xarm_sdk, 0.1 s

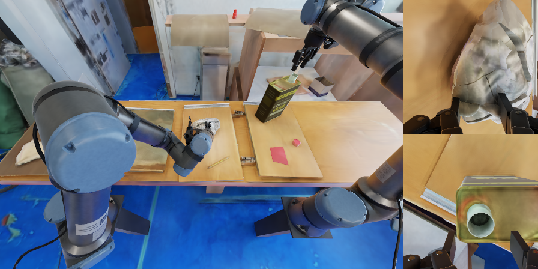R 622 -478 337, 0 4 -100, -50 87 4, 58. L 406 -28 72, 71 -11 -70, 69 -10 72, 40. Camera -113 2 761, 59 1 -81, 1 -100 0
right.set_servo_cartesian([622.0, -478.3, 337.0, 177.9, 1.2, -150.1])
right.set_gripper_position(565)
left.set_servo_cartesian([405.7, -28.2, 72.2, 134.3, 0.6, 81.4])
left.set_gripper_position(385)

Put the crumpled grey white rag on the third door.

right.set_servo_cartesian([621.9, -478.2, 337.1, 177.9, 1.2, -150.1])
right.set_gripper_position(570)
left.set_servo_cartesian([405.5, -27.2, 69.4, 134.5, 0.4, 81.5])
left.set_gripper_position(4)
